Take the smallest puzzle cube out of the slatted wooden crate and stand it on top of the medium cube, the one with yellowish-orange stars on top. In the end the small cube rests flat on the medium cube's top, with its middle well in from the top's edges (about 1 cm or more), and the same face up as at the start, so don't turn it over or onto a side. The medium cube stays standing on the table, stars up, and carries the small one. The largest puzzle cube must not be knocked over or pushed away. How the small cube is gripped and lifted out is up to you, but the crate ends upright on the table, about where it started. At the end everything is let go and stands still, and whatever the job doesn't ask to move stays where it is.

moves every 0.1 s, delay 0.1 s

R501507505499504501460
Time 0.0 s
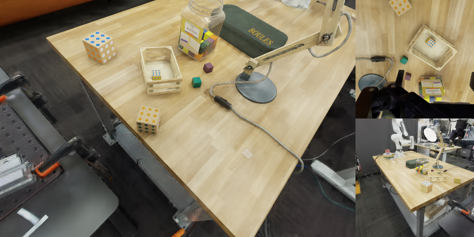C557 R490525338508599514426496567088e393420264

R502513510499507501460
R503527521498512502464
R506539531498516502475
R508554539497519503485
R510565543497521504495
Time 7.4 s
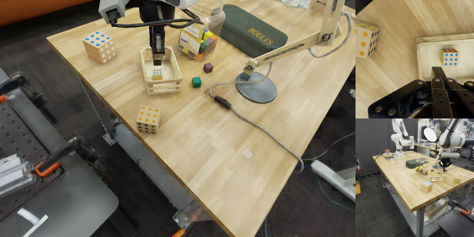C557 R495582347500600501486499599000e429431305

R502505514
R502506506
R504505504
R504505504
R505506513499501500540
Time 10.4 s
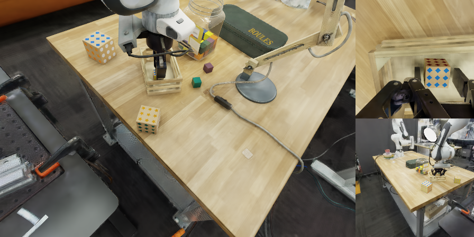C557 R496606360500600499484501599048e440449322

hold
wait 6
R499498500500500500460
R499498500500500500460
R499498500500500500460
R499498500500500500467
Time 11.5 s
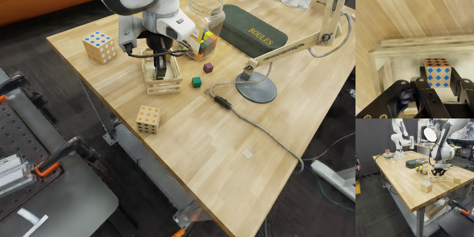C557 R496606361500600499484501599032e440449322

R499499500500500500471
R499499500500500500471
R499499500500500500471
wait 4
R499490499
R499481499
R499462498
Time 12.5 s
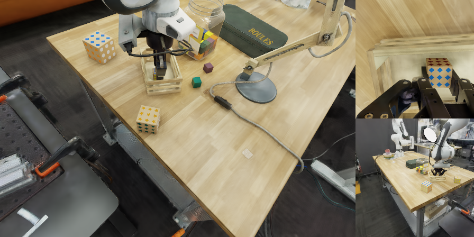C557 R496605361501600500484500599030e440448321

R498446496
R495438478
R492436461
R489449439498500502490
R487464423497499502490
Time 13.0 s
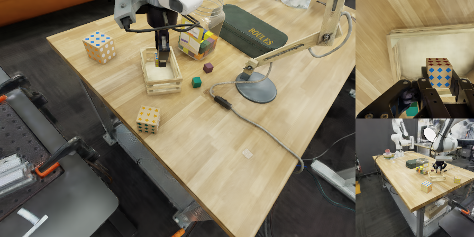C557 R497588358502600502485498599030e433438313

R485479415497499502490
R486489412497498502490
R488497418
R491502424
R494512440
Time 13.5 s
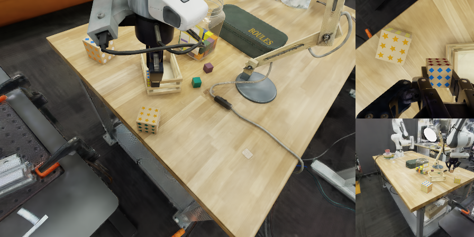C557 R494582329499600500486500599030e428428299

R496520454
R498525473
R501528487
R503527496
R505525500
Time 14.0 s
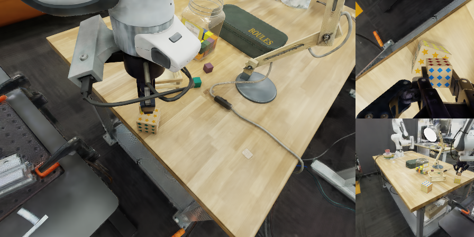C557 R491588315499600500484500599030e430428296

R506518500
R508513500
R510508500
R510506501
R510506501
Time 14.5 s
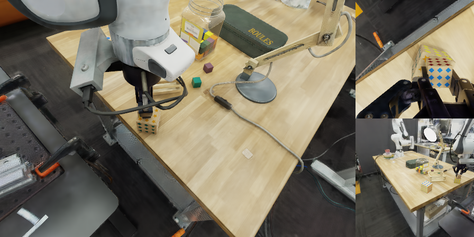C557 R490592314499600499484500599030e433431298

R509506501
R508506500
R506505500
R503503500
hold
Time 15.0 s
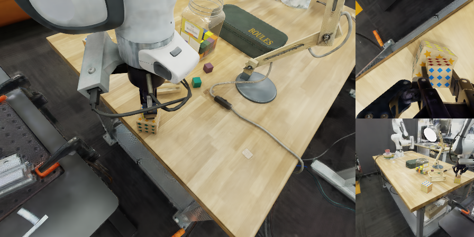C557 R492593314500600499484501599030e435432298

hold
hold
hold
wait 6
R499498500501501500540
R499498500501501500540
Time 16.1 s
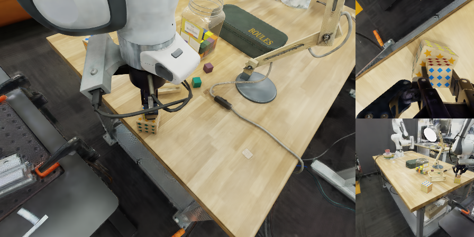C557 R493593315500600499484501599030e435432299

R499490500501500500540
R499482499500500500540
R495469498500500500539
R490458495500500501529
R479452492499500502520
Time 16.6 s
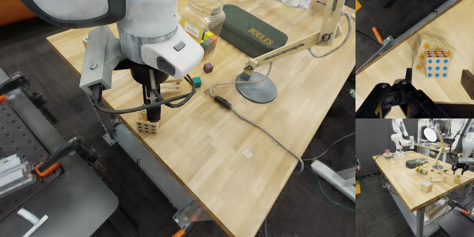C557 R494589315502600500484500599074e432430296

R469449489499500502510
R466458489
R466468489
R473481492
R481490493499501503500
